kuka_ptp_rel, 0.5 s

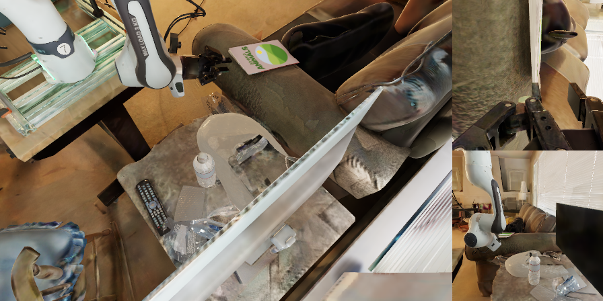R joints 23 35 2 -148 141 107 -96, 375 353 203, 40 87 -29, 5 30 95, 34. Camera 797 -120 814, -30 34 -89, 75 67 0

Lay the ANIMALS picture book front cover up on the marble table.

PTP_REL {A1 -0.18, A2 6.83, A3 1.62, A4 7.03, A5 0.46, A6 -2.33, A7 -0.86}
GRIP(34.2)
